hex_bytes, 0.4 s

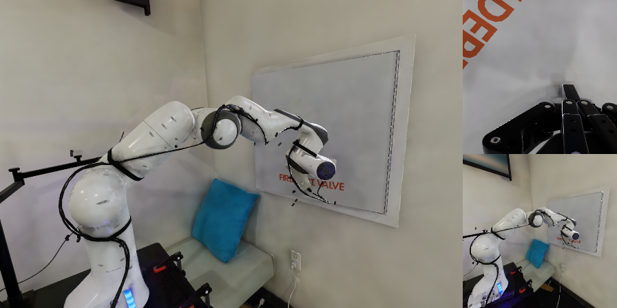R 350 265 1092, 9 11 99, -55 -83 14, 0. Camera 519, -1 20 98, 100 6 0

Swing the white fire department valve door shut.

7C77EF8948137A8808FEC
